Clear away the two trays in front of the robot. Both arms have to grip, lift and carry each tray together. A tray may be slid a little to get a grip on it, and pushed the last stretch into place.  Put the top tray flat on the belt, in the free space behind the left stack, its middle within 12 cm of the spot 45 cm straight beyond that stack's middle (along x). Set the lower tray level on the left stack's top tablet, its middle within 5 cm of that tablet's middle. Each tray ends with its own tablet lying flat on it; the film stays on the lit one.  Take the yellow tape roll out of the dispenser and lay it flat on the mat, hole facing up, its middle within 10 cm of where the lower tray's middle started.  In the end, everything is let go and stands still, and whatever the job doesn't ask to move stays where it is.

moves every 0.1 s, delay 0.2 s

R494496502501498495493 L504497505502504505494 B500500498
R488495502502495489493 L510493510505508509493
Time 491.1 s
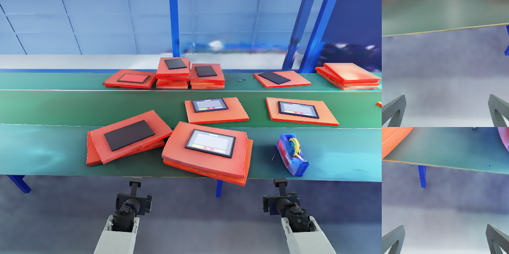C539 R588686363509560579599487499089e578657211 L441686364492561579599516497089e447657213 E500538

R480490504503492484483 L513489516508512515483
R480487505503492481488 L513488519509513517488
R482485506504492479481 L513487521509514519482
R480485506504491479488 L513486521509515519488
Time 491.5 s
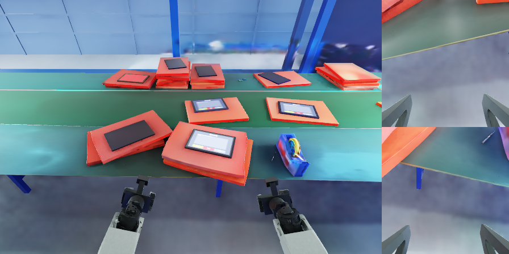C539 R581682364514555582595468506069e581657212 L447682370494553585593534486070e440656216 E500538

R480486506504491480481 L513486522509515519482
R481487506504492480488 L512487522509515519489
R482489507504492479487 L512490522509515519488
R481493508503492479494 L514492521509515519494
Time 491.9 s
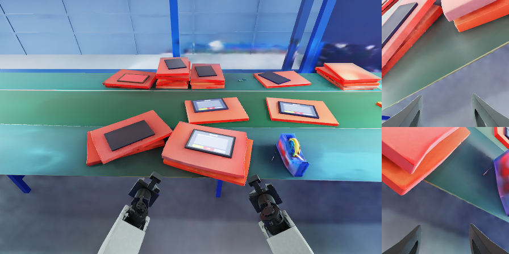C539 R571676367518545587581442514045e587656215 L453676378500540592576559474045e429653222 E500538

R482498509503492479500e509497514 L513497521509514519500
R483503510503492479500e506498514 L514500522509514519500
R479507509503491479500 L514502522509514519500
R476507509503491479500 L513502522509515518500
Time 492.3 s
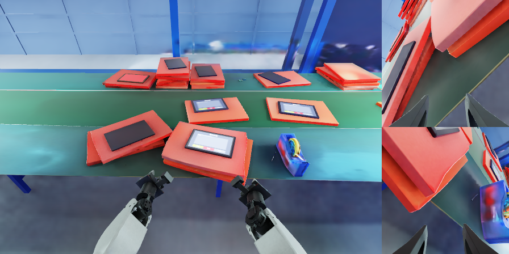C539 R563672371520536591561423517039e592654220 L460674385509531595554578470039e422649230 E500538

R482505510503492479500 L513501522509515518500
R484504512504492479500e503497517 L513502522509514519500
R484503512504492479500e500497516 L514501522509514518500
R481507510503492480500 L515501522509514518500
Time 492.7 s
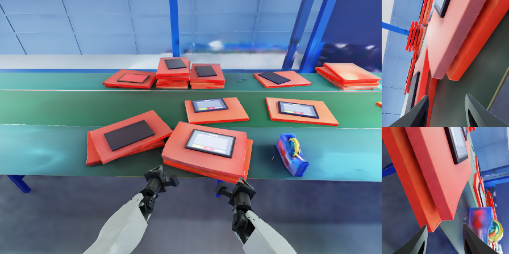C539 R551674375516524596530406519039e594653228 L468675394523522595521594473039e418644242 E500538

R480507507502493483500 L511501520508512515500
R487506507502495486500 L508501517506510512500
R496503505501498492500e496500504 L504501509503506507500
R503503503500500497500e496502498 L500502503501502503500
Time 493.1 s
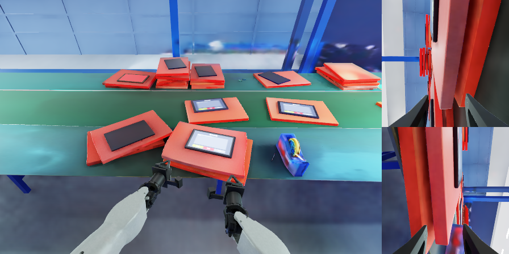C539 R542675378511517598506401516039e595651234 L474676402535517592496598483039e418640252 E500538

R503504499 L501504498
R500508496 L502505496
R498509495 L502505496
R500508496 L502504496
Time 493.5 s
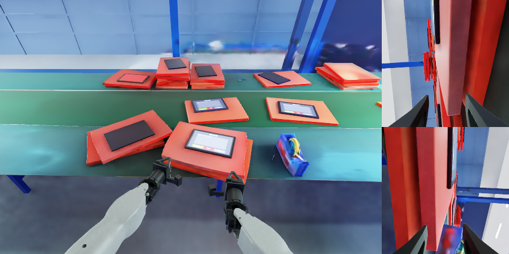C539 R545673380513515598503401514039e595651235 L473675404536517592493599485039e418639255 E500538

R500506497 L501504497
R500503498 L500502499
hold
hold
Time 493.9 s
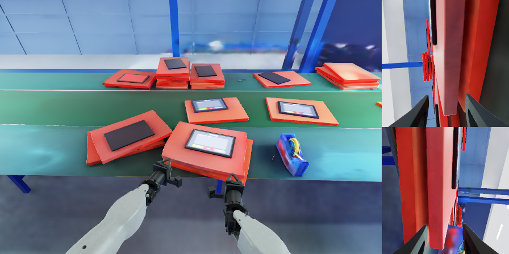C539 R544675379512516598503401515039e594651235 L474676403536517592493598484039e418639254 E500538

hold
R500501505 L500500504
R499502509499499500500 L501499507
R499503514 L501500511
R499500517e485502508 L504499513
R499500518e481503507 L505501512
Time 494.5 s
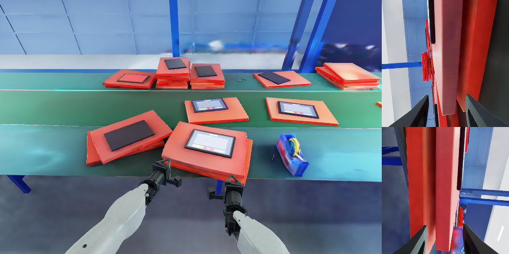C539 R544677380511517598502401517039e593651235 L473676404536518592493598484039e418639255 E500538

R498502515 L506503511
R499504513 L506504510500500499500
R501502514 L506503511
R502499515501500500500 L507499512501500499500
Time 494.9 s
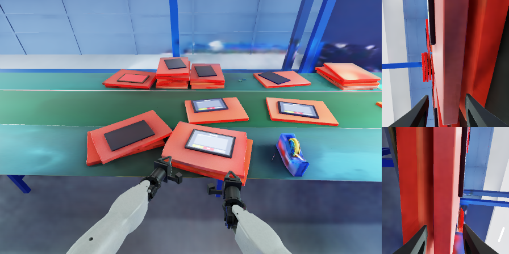C539 R544678386511517598502401517039e589652238 L474677408536517592493598484039e422638259 E500538

R502497515502500500500 L507496513502500499500
R502495514503500500500e487501506 L507494513503500499500
R502493514504501500500e486501506 L507493512504500498500
R501493513504501500500 L507492512504500498500
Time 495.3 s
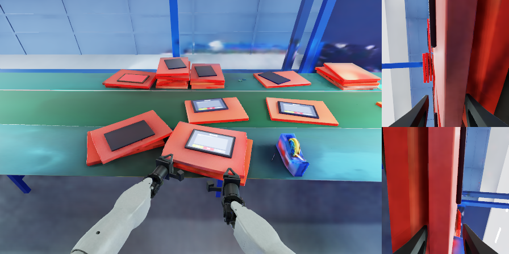C539 R544678391510514598501401514039e587651241 L476677413536515592495599486039e426638263 E500538

R500491513505500500500 L508491512505500498500
R501490514504500500500 L507490512505500498500
R501490513504500500500 L507490511504500498500
R501492509503500500461 L505493507502500499461
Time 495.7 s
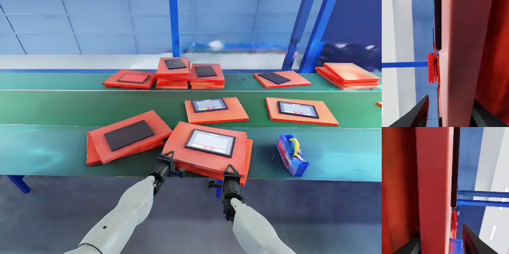C539 R544676395511509599500400509039e583651243 L477675417536509593497600492039e430637266 E500538

R502494506501500500461 L504495503501500500461
R502495504501501501476 L503496502501501500477
R501495503501501500484 L503496502501501500483
R501495503501500500485 L502495502501500500484
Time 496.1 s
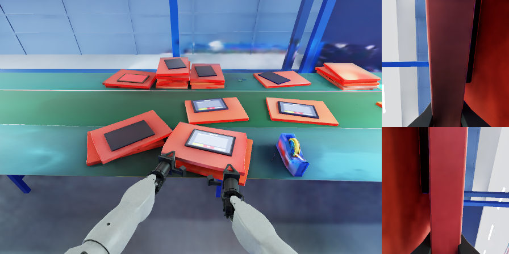C539 R544675396511507599500400507016e582651245 L478675418536508593497600493018e431637268 E500538

R501496503501500500485 L502495502501500500485
R502496503 L503496501501500500485
R501496503 L503496501501501500486
R501496502 L503496501501501500486
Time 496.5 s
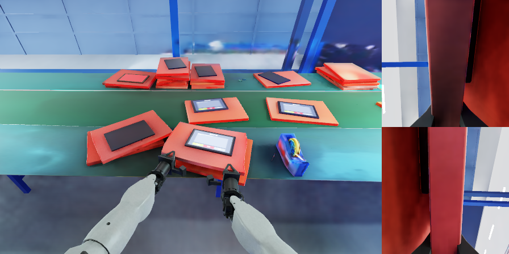C539 R544675397511507599501400507016e582651245 L478675418536508593497600492015e431637268 E500538

R501497501 L502497501501500500487
R501498501 L501497500
L501498500
L501498500
L501498500
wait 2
R499492500502500499490 L500492500503500499490
R498484501504500499490 L499484500505500498490
R493473505506499498490 L495474501506499498490
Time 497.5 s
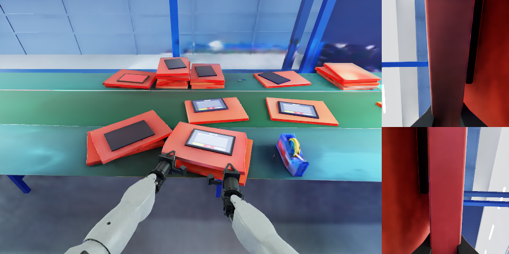C539 R545675397511507599501400507015e582650246 L478674419536508593497600493015e431636268 E500538

R488466509506498498490 L490467503506499498490
R480465517505496499490 L480467506504497498490
R472466523503494500490 L472469509503495499490
R465477529501492500490 L464480511501494499490
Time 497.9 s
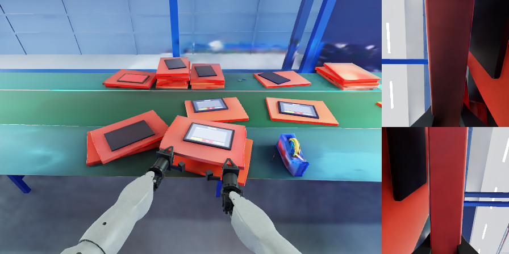C539 R542666400509500600499400500015e581650248 L475665419534501594499600499015e429636267 E500538

R460485533501492500490 L457488512500493500490
R457491534500492501490 L454494513500492500490
R455492534500492501490 L454496513500492500490
R463493529500493500490 L461496512500493500490
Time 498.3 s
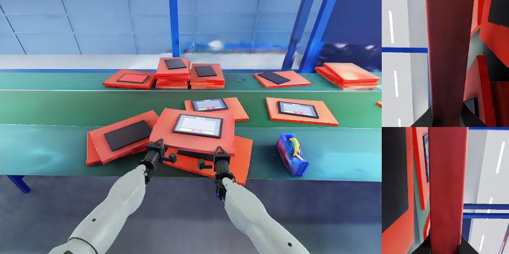C539 R530658411499498600498400498015e577645258 L462658424525499597500600501015e425634268 E500538

R468492525500494500490 L467495511501494500490
R482493514501497501490 L482495507501497500490
R492495505 L493498503
R496499499 L498499500
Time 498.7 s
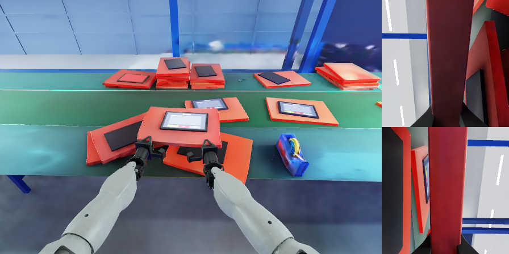C539 R517657421490499600498400499015e568640269 L448656428517499599500600501015e423632269 E500538

R497501499
R498501499
R499501499
hold
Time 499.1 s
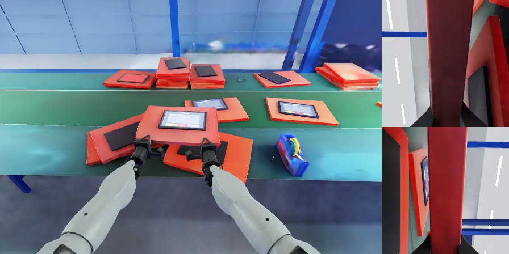C539 R516656422490498599498400498015e566639270 L447656428516499599500600501015e423632270 E500538

hold
B505501500
B510502501
B514504501
B518505501
R499498500 B519506501
B519506502
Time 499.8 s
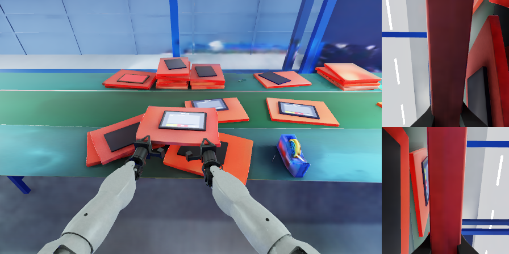C538 R515657424489499599499400498015e566639273 L445657429515499599500600501015e423633270 E500538

B519506502
B519506502
B519506502
B519506501
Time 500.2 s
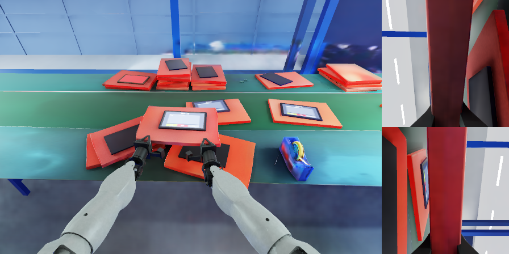C538 R516653424490498599499400498015e566636272 L446653430516499599500600501015e423629271 E500538

B518506501
B518506502
B518506502
B519506502
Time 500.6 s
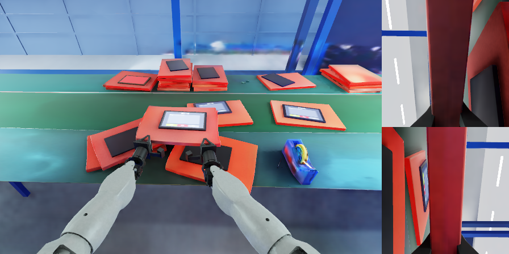C538 R513652426490498600499400498015e562634275 L443652432516499599500600501015e419628274 E500538

B519506502
B519506502
B519506502
B519506502
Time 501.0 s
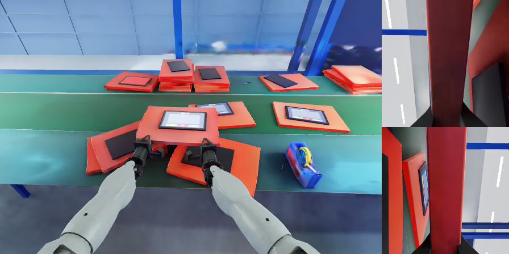C538 R515654426490498600499400498015e565636275 L446653432516499599500600501015e422629274 E500538

B519506502
B519506501
B519506501
B519506502
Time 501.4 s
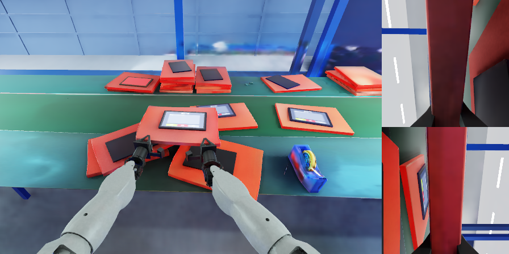C538 R517652424490498600499400498015e567635272 L448652430516499599500600501015e424628271 E500538

B519506502
B519506502
B519506502
B519506502
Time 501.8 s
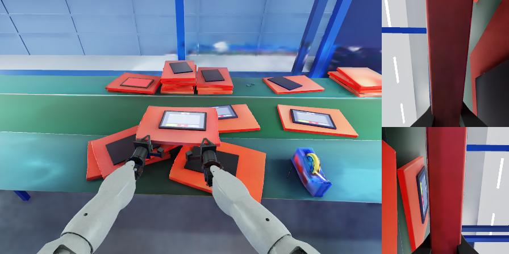C538 R518657419491498600499400498015e567640267 L449657426517499599500600501015e424633267 E500538

B518506502
B518506502
B518506502
B519506502
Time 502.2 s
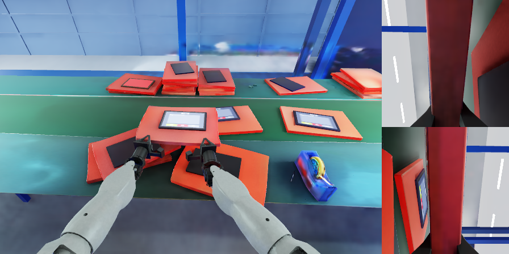C538 R515654425490498599499400498015e566637273 L445654430516499599500600501015e422630271 E500538

B519507501
B519507501
B519507502
B519506502
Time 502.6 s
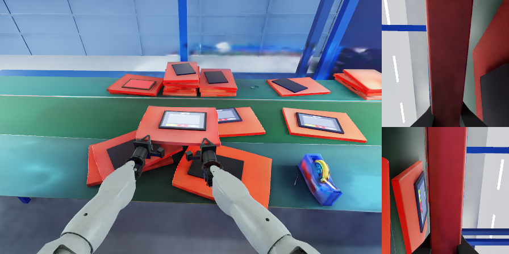C539 R518657423491498600499400498015e566640271 L448657430517499599500600501015e423633271 E500538

B519506502
B519506502
B519506502
B519506502
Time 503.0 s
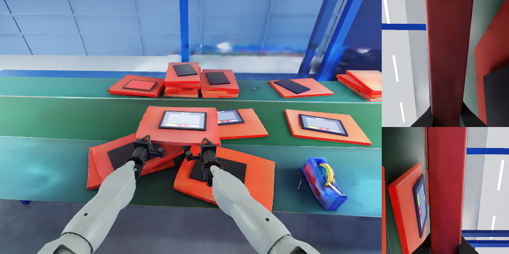C539 R516657421490498599499400498015e566639270 L446656427516499599500600501015e423632268 E500538

B519506502
B519506502
B519506501
B518506502
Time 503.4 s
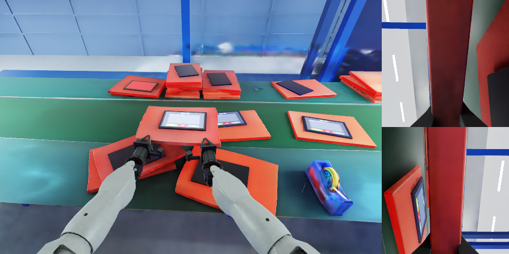C538 R517655425489498599499400498015e568638274 L447655431515499599500600501015e424631272 E500538

B518506502
B518506502
B519506502
B519506502
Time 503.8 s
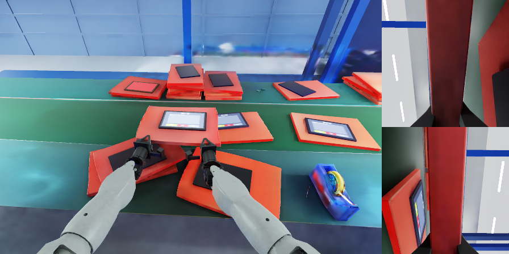C538 R512658423490498599499400498015e563641271 L443658428516499599500600501015e419634270 E500538

B519506502
B519506502
B519506502
B519506501
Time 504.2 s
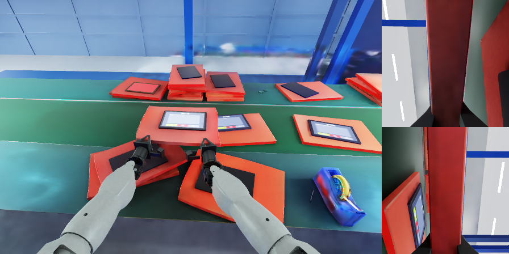C538 R516656424490498600499400498015e566639272 L446656430516499599500600501015e422632271 E500538

B519506501
B519506502
B519506502
B519506502
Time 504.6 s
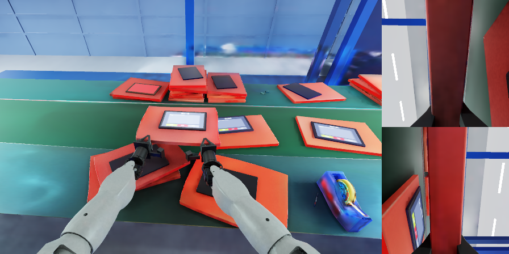C538 R515656425490498600499400498015e565639273 L445656431516499599500600501015e422632272 E500538

B519506502
B519506502
B519506502
B519506502
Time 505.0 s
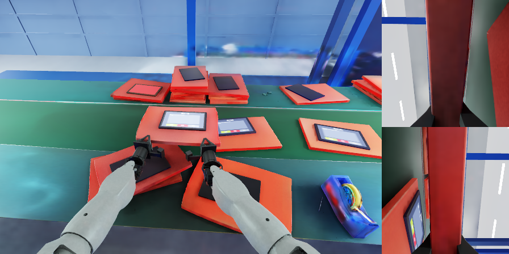C537 R517652428489498599499400498015e569634276 L447652433515499599500600501015e425628274 E500538

B518506502
B518506501
B518506501
B519506502
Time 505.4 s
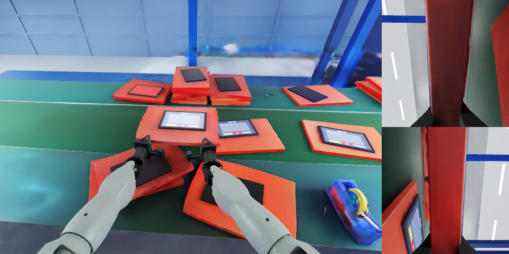C538 R515655425490498599499400498015e566638273 L445655430516499599500600501015e422631272 E500538

B519506502
B519506502
B519506502
B519506502
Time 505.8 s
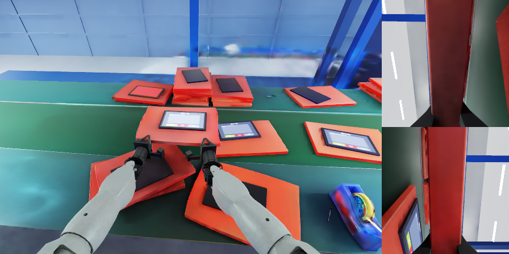C538 R515654424489498599499400498015e566637272 L445654429515499599500600501015e423630270 E500538

B519506502
B519506502
B519506501
B519506501
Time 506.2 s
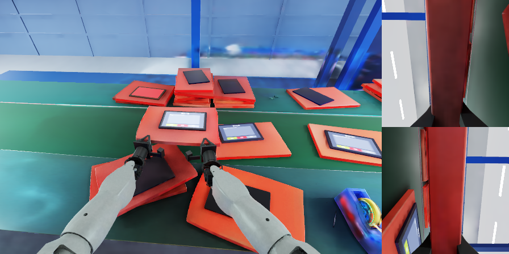C538 R516654425490498599499400498015e568636273 L447653430516499599500600501015e424630271 E500538

B519506502
B519506502
B519506502
B519506502
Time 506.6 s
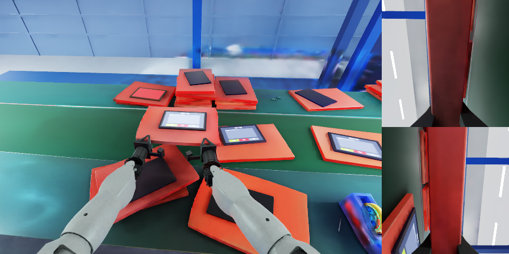C538 R516656425490498599499400498015e567639273 L447656430516499599500600501015e424632272 E500538

B518506502
B518506502
B518506502
B519506502
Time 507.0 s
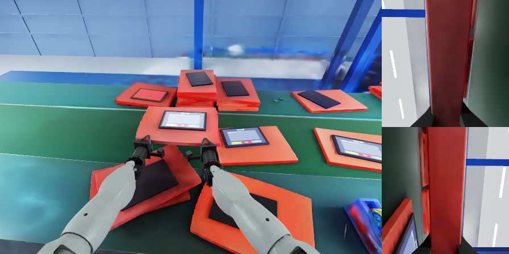C538 R515657424489498599499400498015e567640273 L446657430515499599500600501015e423633271 E500538

B519506502
B519506501
B519506501
B519506502
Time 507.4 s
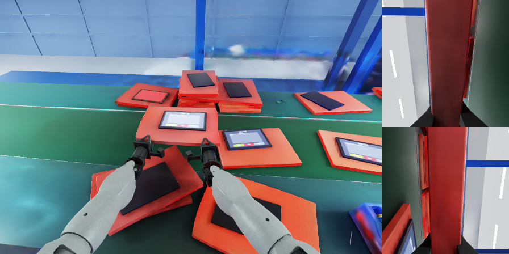C538 R520656426490498599499400498015e570639274 L450656431516499599500600501015e427632273 E500538

B519506502
B519506502
B519506502
B519506502
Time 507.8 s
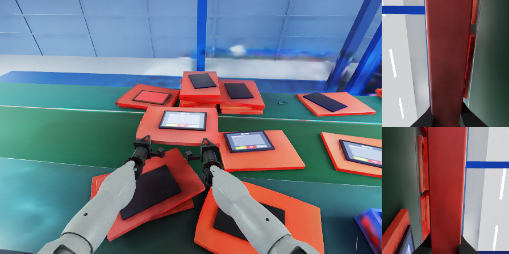C538 R513655424490498599499400498015e564638272 L443655429516499599500600501015e420631270 E500538

B519506502
B519506502
B519506501
B519506501
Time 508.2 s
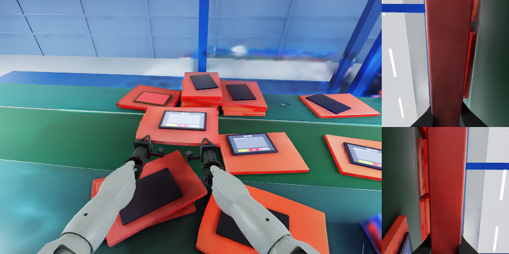C538 R519655426489498599499400498015e571638275 L449655431515499599500600501015e427631272 E500538

B519506502
B519506502
B519507502
B519506502
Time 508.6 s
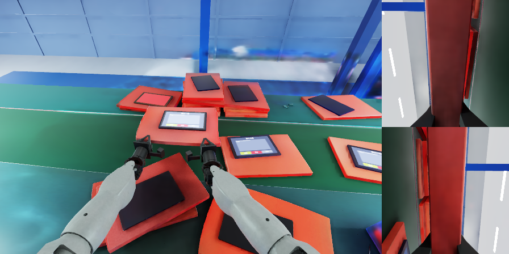C538 R513655425490498599499400498015e564638273 L444655430516499599500600501015e421631272 E500538

B519506502
B519506502
B518506502
B518506501
